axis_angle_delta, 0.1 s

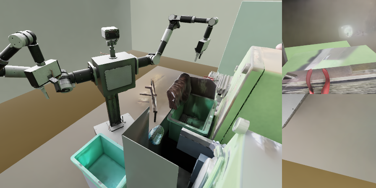R 291 -452 506, 0 1 -100, 66 -75 -1, 82. L 363 662 508, -13 -4 -99, -30 95 0, 82. Base. Head 0 4. Camera 1089 -376 930, -70 44 -56, 53 85 0

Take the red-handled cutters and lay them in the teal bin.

right position: 0.0 0.0 0.0; rotation: 0.60 0.70 0.39 0.1
left rotation: -0.10 0.67 -0.73 0.1
base: 0.9 0.3 -0.5
